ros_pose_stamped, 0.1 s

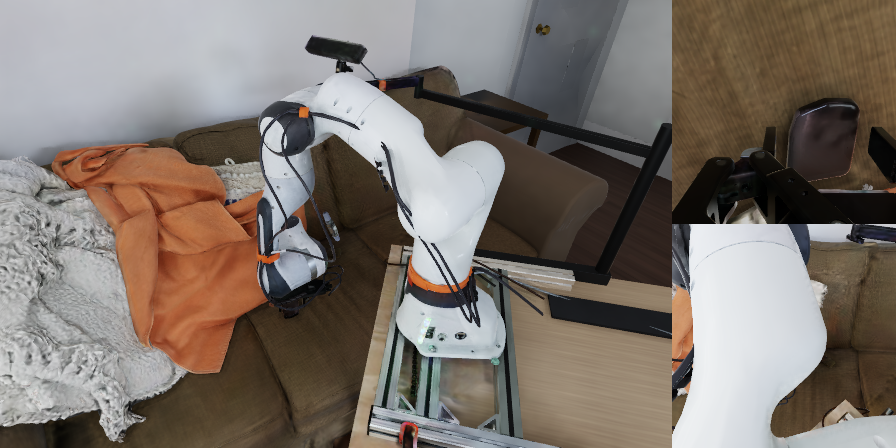R 209 400 32, 8 4 -100, -48 88 0, 70. Camera -672 38 1041, 78 20 -59, 24 -97 0
pose: {position: {x: 0.2094, y: 0.3996, z: 0.0318}, orientation: {x: -0.250, y: 0.967, z: 0.011, w: 0.044}}
gripper: {position: 0.0696}

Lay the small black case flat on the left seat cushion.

pose: {position: {x: 0.2110, y: 0.4005, z: 0.0207}, orientation: {x: -0.249, y: 0.967, z: 0.012, w: 0.044}}
gripper: {position: 0.0651}
